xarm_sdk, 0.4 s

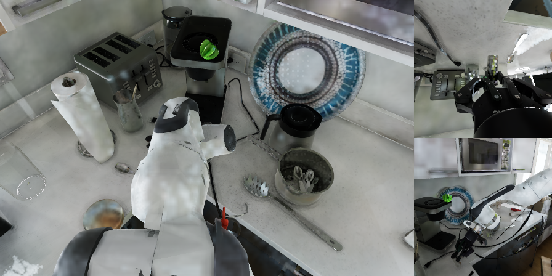R 635 224 92, 25 78 -57, -94 34 5, 33. Camera 119 -63 823, 62 12 -78, 18 -98 0
arm.set_servo_cartesian([635.3, 223.9, 92.5, 175.3, 54.8, -113.5])
arm.set_gripper_position(321)

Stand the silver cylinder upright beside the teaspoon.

arm.set_servo_cartesian([625.9, 224.0, 69.8, 178.6, 66.1, -108.1])
arm.set_gripper_position(4)
